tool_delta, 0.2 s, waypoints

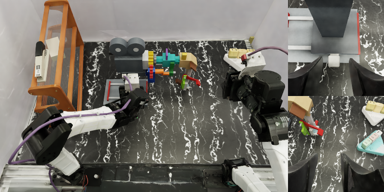R 273 619 423, -11 38 92, 99 0 12, 41. L -76 827 498, 0 48 88, 100 -2 1, 45. Camera 921, -3 85 52, 100 4 0

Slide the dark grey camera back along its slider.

R500500500500500500501 L489499510498497503499
